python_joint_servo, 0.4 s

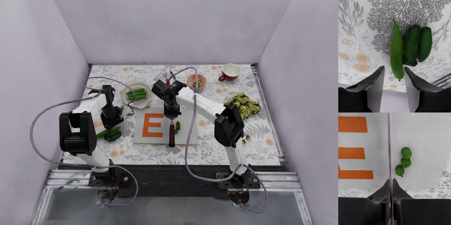R joints 49 118 107 -68 13 48, 286 9 115, 31 -1 -95, 0 -100 1, 2. L joints 1 94 62 -59 0 66, 260 344 58, -1 0 -100, -90 -43 1, 32. Camera -198 2 934, 53 2 -85, 2 -100 -2
right.servo_j([0.856, 2.064, 1.871, -1.180, 0.234, 0.839])
right.gripper.move(0.002)
left.servo_j([0.017, 1.635, 1.089, -1.036, -0.007, 1.147])
left.gripper.move(0.032)

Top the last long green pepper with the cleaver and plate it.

right.gripper.move(0.000)
left.servo_j([0.010, 1.652, 1.089, -1.036, -0.018, 1.140])
